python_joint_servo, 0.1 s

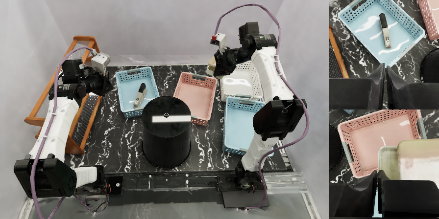R joints 2 103 114 -70 -36 -42, 397 -207 281, 39 59 -71, 82 -57 -2, 2. L joints 1 68 68 -35 27 17, 337 242 274, 75 -43 -51, -49 -87 1, 0. Camera -199 21 864, 57 0 -82, -2 -100 -1
right.servo_j([0.028, 1.795, 1.990, -1.224, -0.621, -0.725])
right.gripper.move(0.002)
left.servo_j([0.015, 1.194, 1.194, -0.615, 0.475, 0.295])
left.gripper.move(0.000)

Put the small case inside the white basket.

right.servo_j([-0.083, 1.920, 2.020, -1.148, -0.682, -0.806])
right.gripper.move(0.000)
